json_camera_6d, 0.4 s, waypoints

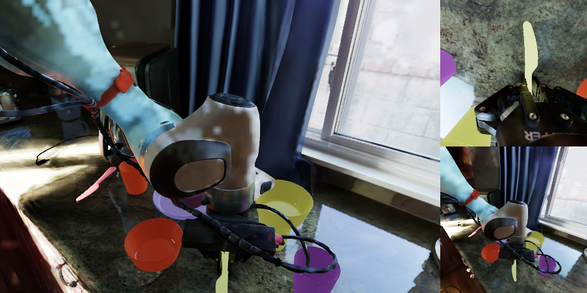R 9 239 540, -2 89 45, -99 -7 9, 16. Camera 481, 1 -88 -47
{"arm": {"position": [0.009, 0.239, 0.540], "rotation": [-0.114, 0.449, -0.886, -0.993, -0.073, 0.091], "gripper": 0.016}}

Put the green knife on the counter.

{"arm": {"position": [0.007, 0.243, 0.542], "rotation": [-0.152, 0.457, -0.876, -0.988, -0.082, 0.128], "gripper": 0.036}}
